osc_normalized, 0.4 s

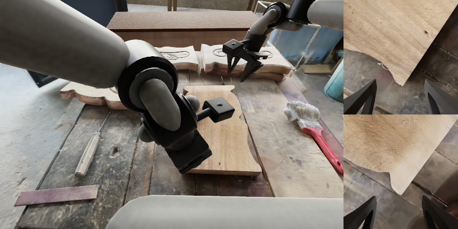R 563 -158 84, -14 22 -97, 83 56 1, 56. L 263 19 75, 17 -30 -94, -88 -48 -1, 57. Base. Camera 63 57 407, 69 1 -72, 2 -100 1

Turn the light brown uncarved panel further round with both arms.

[-0.015, -0.006, -0.023, -0.010, 0.016, 0.010, -0.27, -0.003, 0.000, -0.004, 0.000, 0.010, 0.005, -0.30, 0.000, 0.000, 0.000]
